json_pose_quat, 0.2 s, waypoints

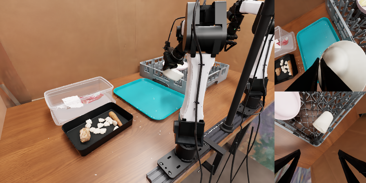R 320 -496 250, 26 -20 -95, 69 -64 32, 93. L 349 24 190, 57 8 -82, -26 -93 -27, 6. Camera -173 564 475, 72 -49 -50, -57 -82 -1
{"right": {"position": [0.320, -0.496, 0.250], "rotation": [0.144, 0.903, 0.397, 0.080], "gripper": 0.093}, "left": {"position": [0.349, 0.024, 0.190], "rotation": [0.093, -0.939, 0.166, -0.286], "gripper": 0.006}}

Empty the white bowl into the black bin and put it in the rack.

{"right": {"rotation": [0.143, 0.902, 0.400, 0.078]}, "left": {"position": [0.352, -0.022, 0.198], "rotation": [0.024, -0.947, 0.132, -0.291], "gripper": 0.000}}
